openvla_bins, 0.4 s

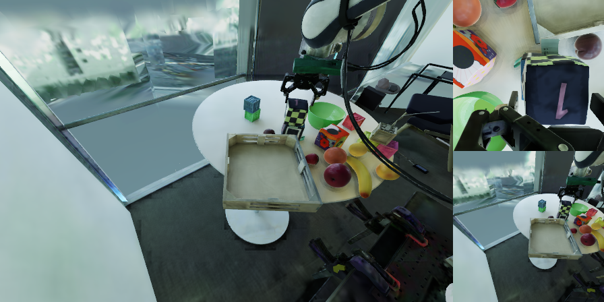R 276 -183 646, 2 71 70, -97 -16 20, 88. Camera 493, 0 -70 -72

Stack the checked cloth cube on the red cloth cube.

128 135 135 128 128 128 255
